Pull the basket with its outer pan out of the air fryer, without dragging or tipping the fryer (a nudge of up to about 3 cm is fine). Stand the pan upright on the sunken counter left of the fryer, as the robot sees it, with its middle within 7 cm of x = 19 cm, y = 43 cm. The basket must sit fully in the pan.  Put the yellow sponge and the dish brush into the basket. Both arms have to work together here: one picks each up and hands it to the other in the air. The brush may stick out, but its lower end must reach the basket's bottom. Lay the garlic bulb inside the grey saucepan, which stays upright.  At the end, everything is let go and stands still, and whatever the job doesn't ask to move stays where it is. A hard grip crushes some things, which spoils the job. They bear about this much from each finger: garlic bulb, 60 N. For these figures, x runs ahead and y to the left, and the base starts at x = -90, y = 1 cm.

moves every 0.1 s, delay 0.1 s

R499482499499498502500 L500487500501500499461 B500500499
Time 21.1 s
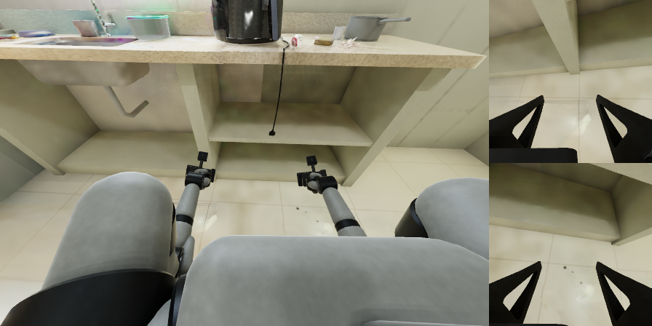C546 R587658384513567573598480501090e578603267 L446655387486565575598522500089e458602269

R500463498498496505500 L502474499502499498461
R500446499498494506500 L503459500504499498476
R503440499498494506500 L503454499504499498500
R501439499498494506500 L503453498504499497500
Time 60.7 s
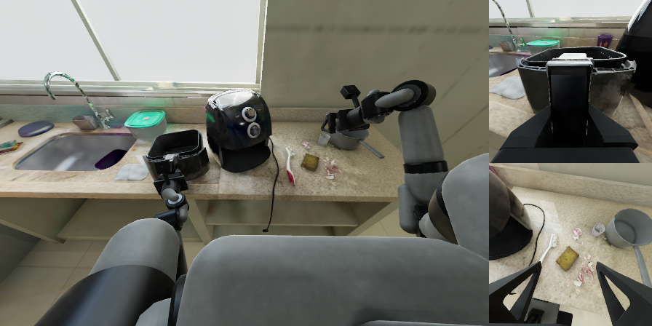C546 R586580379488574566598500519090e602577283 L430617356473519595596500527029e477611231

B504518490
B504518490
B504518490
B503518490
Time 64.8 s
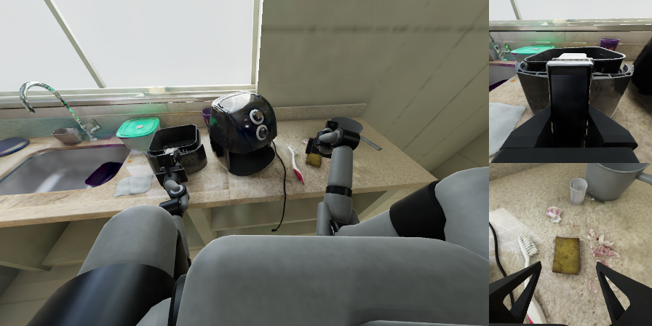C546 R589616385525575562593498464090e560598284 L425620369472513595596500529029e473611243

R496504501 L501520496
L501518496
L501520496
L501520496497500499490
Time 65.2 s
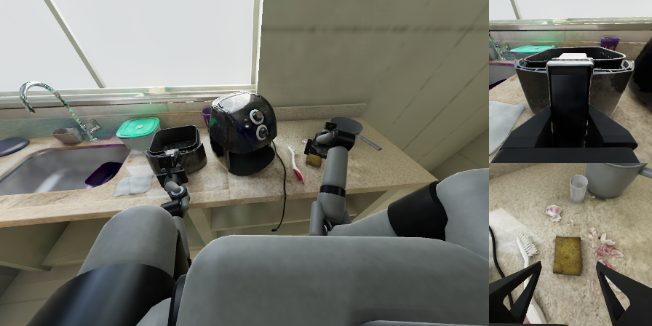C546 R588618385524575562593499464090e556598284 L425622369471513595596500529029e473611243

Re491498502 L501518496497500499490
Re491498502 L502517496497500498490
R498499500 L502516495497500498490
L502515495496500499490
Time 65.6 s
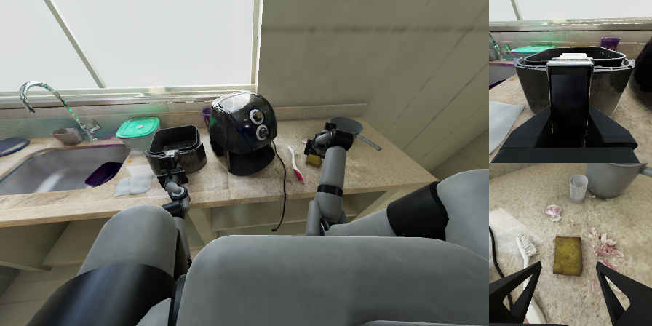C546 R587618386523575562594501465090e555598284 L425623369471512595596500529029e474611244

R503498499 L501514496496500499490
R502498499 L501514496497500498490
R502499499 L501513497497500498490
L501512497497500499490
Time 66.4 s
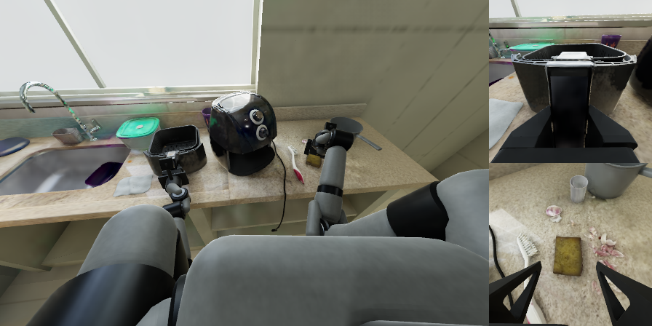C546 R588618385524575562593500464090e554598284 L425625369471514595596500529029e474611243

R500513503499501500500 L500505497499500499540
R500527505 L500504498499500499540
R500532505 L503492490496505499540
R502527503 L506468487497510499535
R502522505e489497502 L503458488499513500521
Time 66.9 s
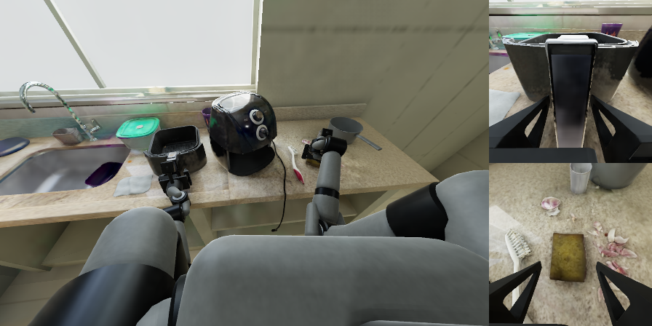C546 R588628387525575561593500463090e553598284 L427625364478522595597499523080e472611240

R501521506e488496503 L503467490497514500510
R497513503 L505469492497516501500
R496504502 L505468494498517501500
R499499502 L504475498500511501500
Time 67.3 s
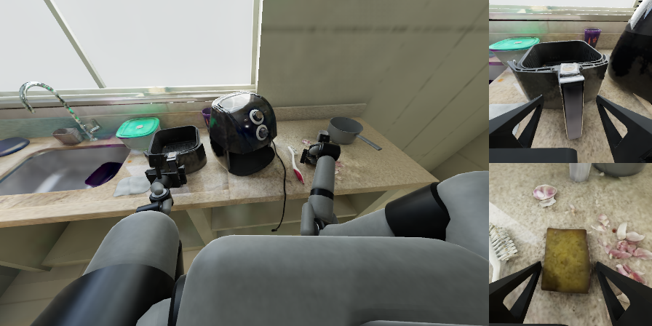C546 R589634388525576560593499463090e551598284 L427615360498528596600499502089e465609234

R499498502 L504478500500510501500
R499498502 L507477500500511500500e479493498
R499498502e493497502 L502475499501509502500
R499498501e493497502 L506478500501509501500
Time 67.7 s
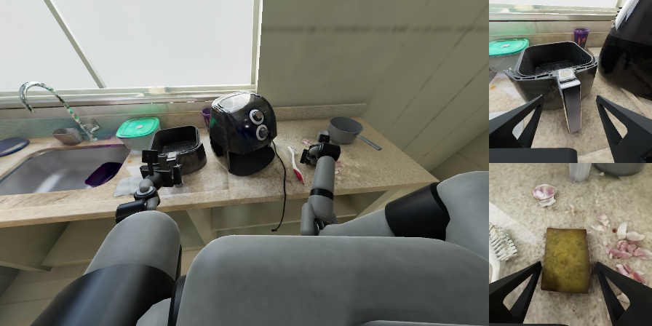C546 R589634388525576561593499463090e550598284 L428611358509531595600499491089e459608233

R499499501 L504484501501506500500
L503483502501505501500
L505482502501506501500
L504480501502507501500
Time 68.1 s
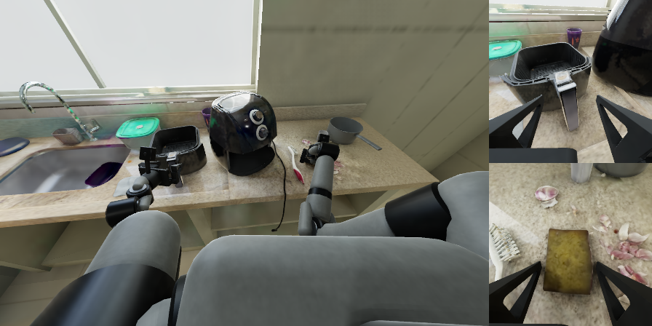C546 R588634389524576561593500463090e549598284 L428609357515533593599498484089e455606232

L505480501502507501500e484493500
L504483501501505501500e485493499
L502488501501503501500
L502490502
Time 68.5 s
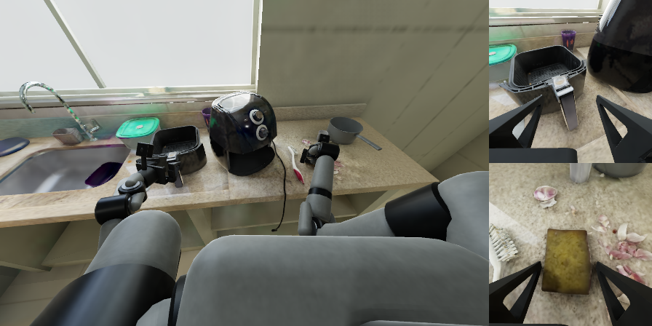C546 R589634389525575561593499463090e549598284 L429606357521533592598498478089e451604232

L502490502
L503490502
L503489503
L502492502
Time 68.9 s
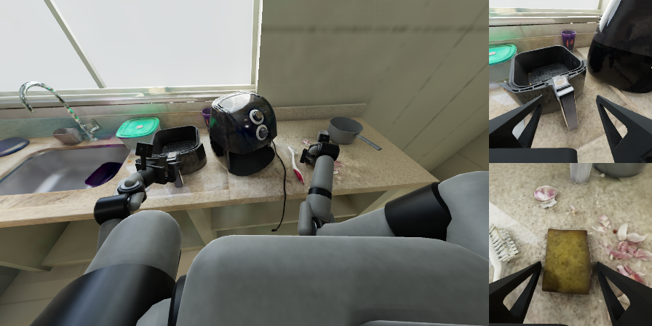C546 R589634389525575561593499463090e549597284 L429606357521533592598498478089e451604232

L502493502
L501496501
L501497501
L501497500
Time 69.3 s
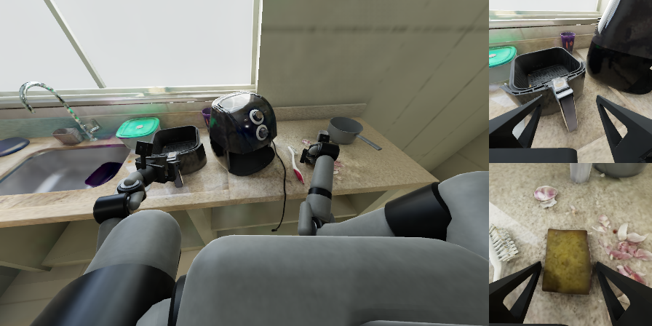C546 R589634389525575561593499463090e549597284 L429605357522532592597498478089e451604232

L501498500
hold
hold
hold
R500499500500500500460 L503499499500503500500
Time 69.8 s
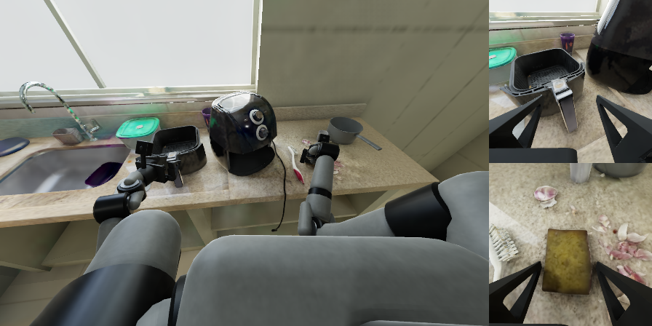C546 R589634389525575561593499463090e549597284 L430604357522532592597499477089e450604232

R500499500500500500460 L506499499500506500500
R500499500500500500460 L508498498500509500500
R500499500500500500460 L509500498499511500500
R500499500500500500460 L508500497499512501500
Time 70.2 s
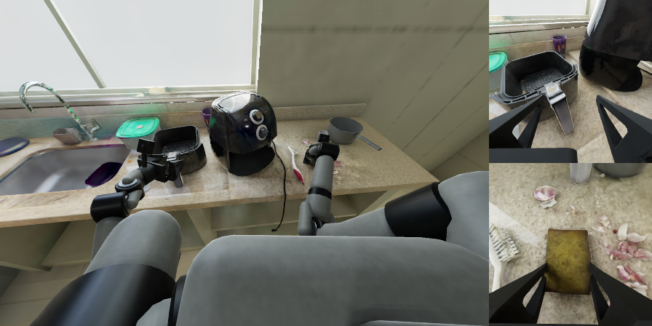C546 R589634389525575561593499463060e549597284 L434602357534531589594499465089e447603232

R500499500500500500460 L509499497499512500500
L509499497499512500500
L510499498500512500500e483489500
R499484499501495500490 L509498498500511501500e483488500
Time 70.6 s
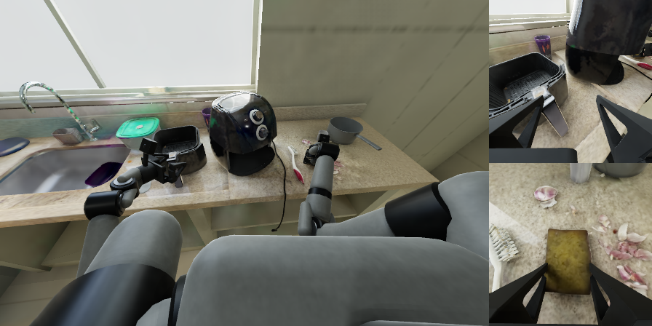C546 R589634389525575561593499463060e550598284 L439602356549531581586499448089e442600232

R498469498503489499490 L509500497499511501500
R501472499503491498490 L505500498499507500500
R499484494502489499490 L505500499500507500500
R491489489501484500490 L509498499500511500500
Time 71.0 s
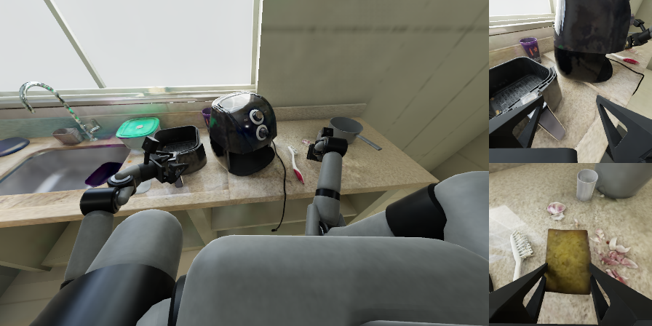C546 R587624388515573567597501477060e557600280 L442601355559532574578500438089e437597233

R493490484502482499490 L510499499499512500500
R492497482502481500490 L511498498499512500500
R489502479502481500490 L512498498500512500500
R488502478502481500490e529505470 L512499498500512500500
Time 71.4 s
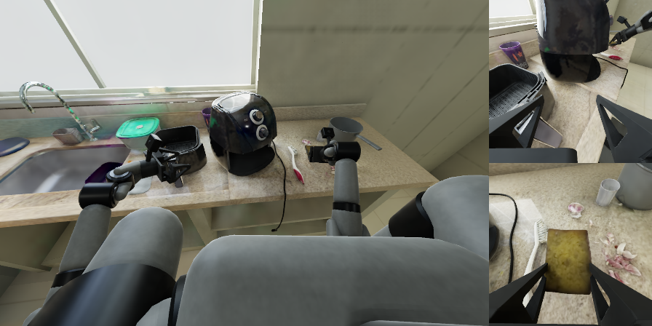C546 R584621382496570571600503502060e570603271 L447600354571532562566500425089e433594236

R486500479502480500490 L513499497499512500500
R488500479502481500490 L513499497499512500500
R488500479502481500490 L514499497500512500500
R489500479502481500490 L515500497500512500500
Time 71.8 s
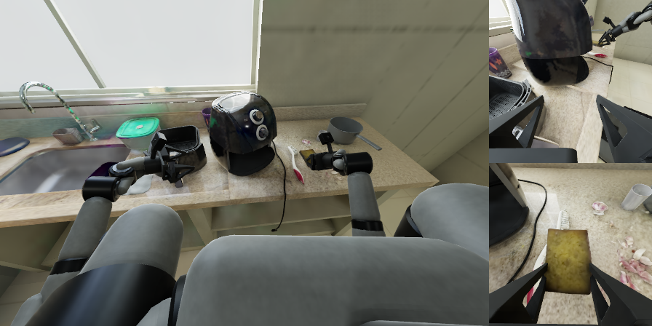C546 R578621374475567570595503530060e581604260 L453600353581533548551500414089e430591239

R488499478502481500490 L522501495499512501500
R488499478503481500490 L528501494499512503500
R487500479503481500490 L533502492499511504500
R487501479502481500490 L535502491500511505500
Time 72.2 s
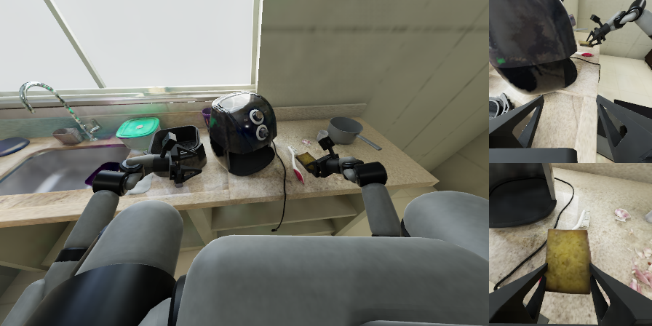C546 R573620366456563564584502555060e589602252 L464600350588535533536500407089e427589242

R492500487500488500490e516491490 L521502494499506503500
R493499488501489500490e516490492 L520503495499505503500
R489498486502484501490 L527504493499507503500
R494501489501489500490 L522503495499505502500
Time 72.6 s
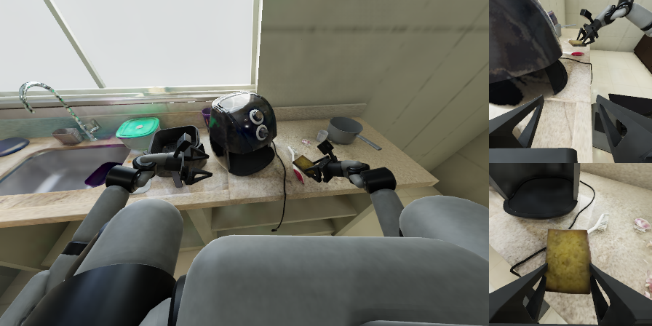C546 R568619361443560556570500571060e595600247 L475601346590538522524500403089e426588244

R490502486500489501490 L519503497500504503500
R483499480501484501490 L527505495500506504500e492490509
R488500485500489501490 L523503494499505503500e492490507
R484499484500489501490 L518501496500505504500
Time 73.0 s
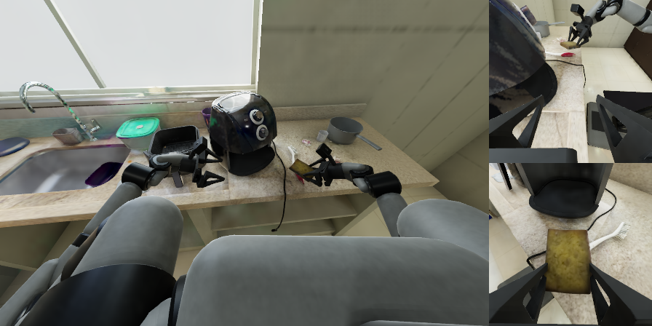C546 R564619356434559547558501581060e598598244 L485603343590541514516500401089e424586246

R475496479501485502490 L523502496500506504500
R478496482500488501490 L522502495499505502500
R477497483500488501490e511490499 L519502497500504503500
R470496481501484502490e513489502 L523504497500506504500
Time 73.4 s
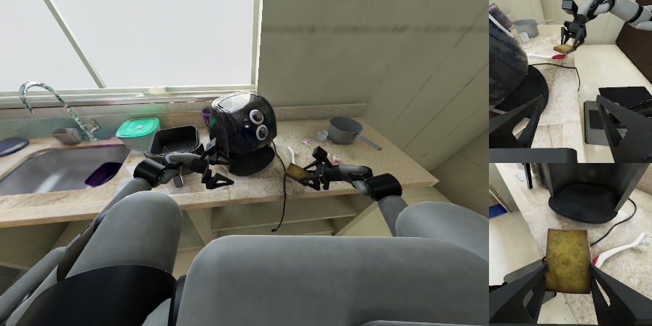C546 R556618350426557536544500590060e600596243 L493604342590544507508500400089e423584250

R476496485500487502490 L520502496500505503500
R476496489499490500490 L510500501501502502500
R469493490500488499490 L509502501500501502500e497492509
R464492487500486498490 L512504499499502502500e497492510
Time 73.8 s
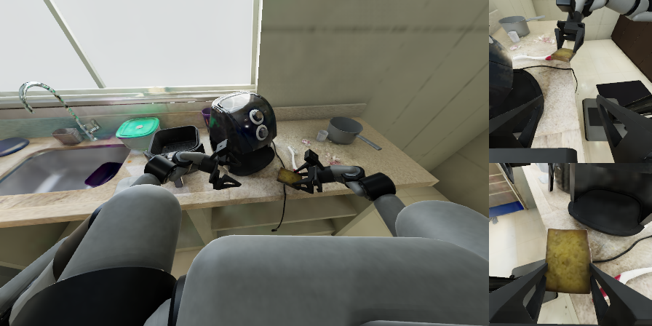C546 R544617344420556521526501596060e603593246 L501605340589546500501500400089e423582254

R468492491500488497490 L510504501
R466491493500489497490 L509505503
R468491495500491497490e509485525 L508507503
R479492497501493498490e509485519 L506504503
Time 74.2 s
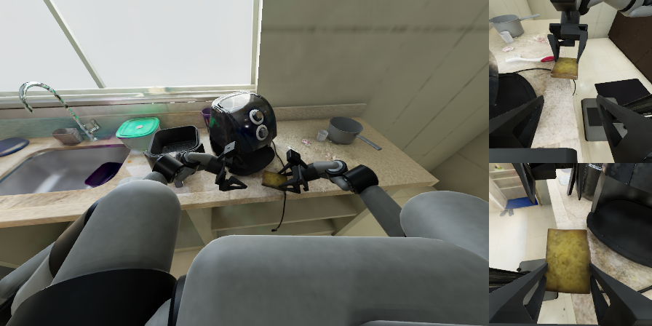C546 R529614340419558507510501599060e605591253 L506606338588547498498500400089e423582257

R485494499501495498490 L506504504
R485496499500496498490 L507506503e499496505
R484498497500496498490 L507507502e498495505
R489497501500497498490 L504505504
